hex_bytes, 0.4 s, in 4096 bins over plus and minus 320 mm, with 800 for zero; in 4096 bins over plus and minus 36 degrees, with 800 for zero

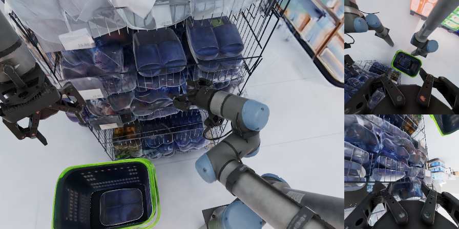R 27 617 488, -65 42 63, -69 0 -72, 84. L -247 452 230, 16 97 -21, -81 0 -59, 83. Camera 1634, 0 85 52, 100 0 0

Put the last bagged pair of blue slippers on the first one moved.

91BA657F352E7EA6AC0C68008008008008008000E0
